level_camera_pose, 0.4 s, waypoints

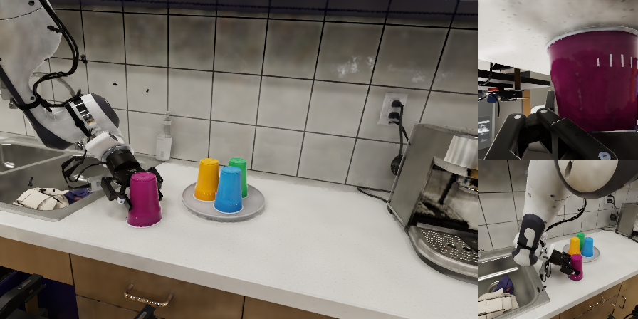R -208 298 531, 66 47 -58, 66 0 75, 76. Camera 476, 3 29 96, 100 -9 0
R448574383566547442566500575076

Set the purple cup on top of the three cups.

R448578383566547442566500575076
